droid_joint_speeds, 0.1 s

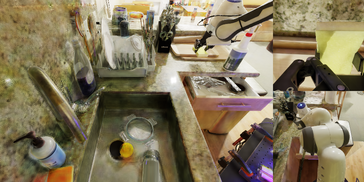R joints -38 35 20 -98 -28 149 31, 703 -271 243, 29 -19 -94, 55 83 0, 60. Camera 265 615 662, 58 -44 -68, -59 -81 2

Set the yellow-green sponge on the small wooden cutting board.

[0.20, 0.34, -0.11, 0.61, -0.02, -0.26, 0.03, 0.77]
